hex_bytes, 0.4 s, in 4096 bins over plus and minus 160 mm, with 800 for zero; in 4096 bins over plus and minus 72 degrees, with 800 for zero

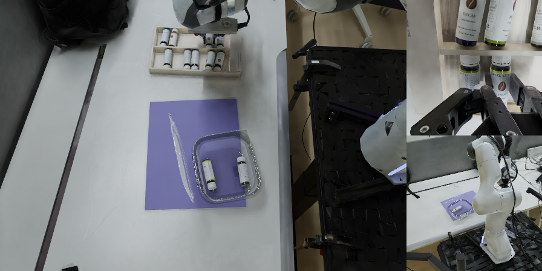R 18 818 770, 0 100 9, -100 0 4, 22. Camera 842, 0 89 46, 100 0 0

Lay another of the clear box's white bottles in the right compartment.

7FE80E7FD8008008008FD
